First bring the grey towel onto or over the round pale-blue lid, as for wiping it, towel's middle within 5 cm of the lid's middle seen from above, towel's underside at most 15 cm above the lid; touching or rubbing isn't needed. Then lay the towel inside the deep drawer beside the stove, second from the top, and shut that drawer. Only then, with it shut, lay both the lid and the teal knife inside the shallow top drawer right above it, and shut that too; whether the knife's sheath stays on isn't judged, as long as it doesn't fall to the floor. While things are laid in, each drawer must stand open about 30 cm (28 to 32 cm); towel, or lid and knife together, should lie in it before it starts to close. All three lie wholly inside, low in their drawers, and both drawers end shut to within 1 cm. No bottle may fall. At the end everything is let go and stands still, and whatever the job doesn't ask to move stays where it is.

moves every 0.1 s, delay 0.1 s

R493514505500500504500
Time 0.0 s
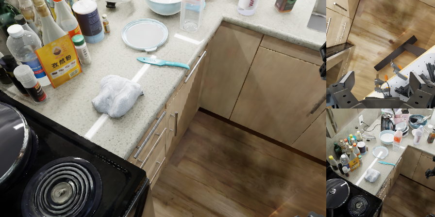C555 R582583326501600500599499486085

R486529510499500508500
R477548516498501513491
R473556518498501515491
R470562519498501516487
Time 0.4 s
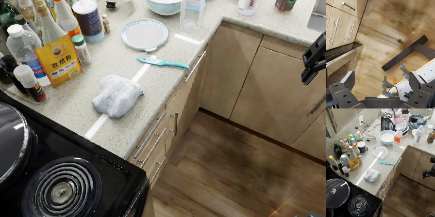C555 R575596331487599499598512486076

R470563520498501517495
R471563520497501517490
R471563520497501517495
R471563519497501516490
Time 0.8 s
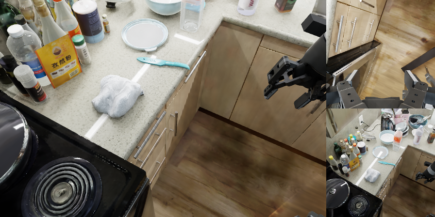C555 R564618339467594497593533484065

R471563519497501516495
R471563518497501517490
R470563519497501517495
R470563518497501517490
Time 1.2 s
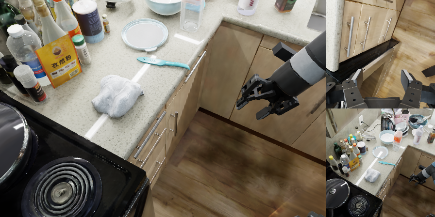C555 R553640346448585494584551482055

R471563518497501516494
R471563518497501516490
R471562518497501516495
R471562519497501517490
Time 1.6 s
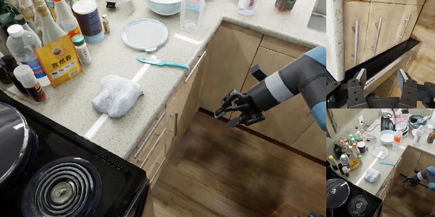C555 R542661353432573493572566480045

R471562518497501517494
R471561519497502517490
R470561518497502517495
R473556516498501515491
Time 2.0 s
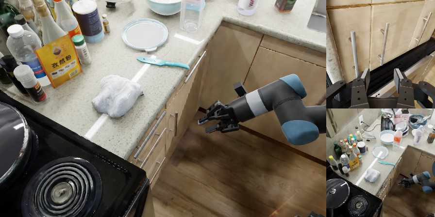C555 R532683361418556492556579476034

R475551514498500513500
R486530507498500508500
R493514502498500504500
R499500497
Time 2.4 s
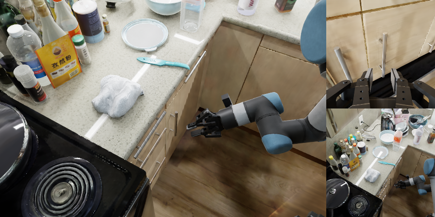C555 R525696365411546492546585475030

R499501498
R500501498
hold
hold
hold
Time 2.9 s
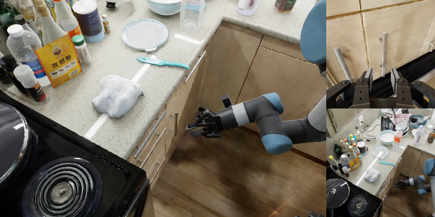C555 R525696365411546491546585474030

hold
R488508498
R475516497499498500500
R458527496498497501500
R452532496497496501500
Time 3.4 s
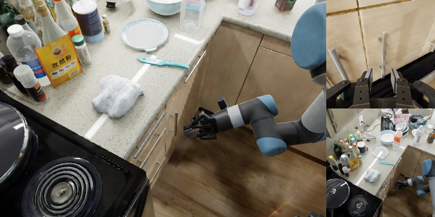C555 R518700364411545489546585474030

R449533495498497501495
R450530494499497501495
R459523494
R467518495
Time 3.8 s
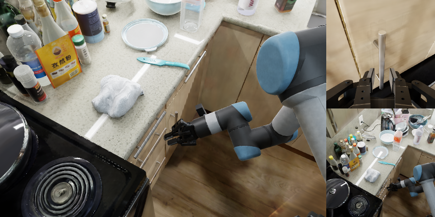C555 R500711362411544485546585475025

R478512496
R482510497
R491506498494500491500
R496503499489500482500
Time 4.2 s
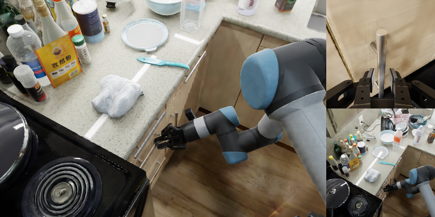C555 R494715360412545485548584473025

R501499499486500476495
R500499500487500476495
R500498500492500485500
R500500500497500493500
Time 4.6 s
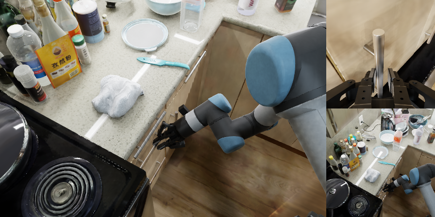C555 R494715360428565476569561461020

hold
hold
R506500498498500496500
R511499495495500493500
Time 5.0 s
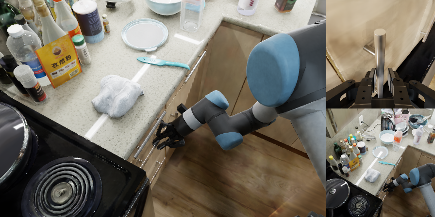C555 R494715360429566476569561461020

R523498488494500490500
R531498483494500490500
R545498475496500492500
R553498471497500494500
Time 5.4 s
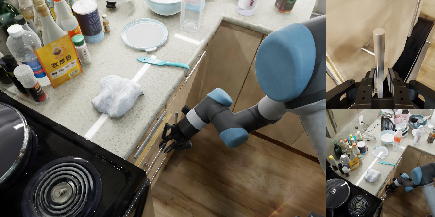C555 R504714354437572471576549458020

R562498466498500495500
R565498464498500496500
R568498463498501496500
R568499462498501497500
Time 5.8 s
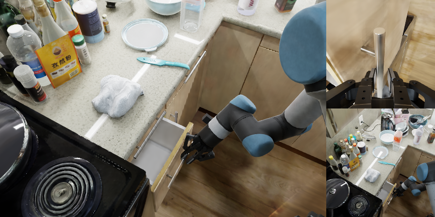C555 R527714341441574469578544456020

R566499464499500497500
R563499466499500498500
R555499471
R548499474500500498500
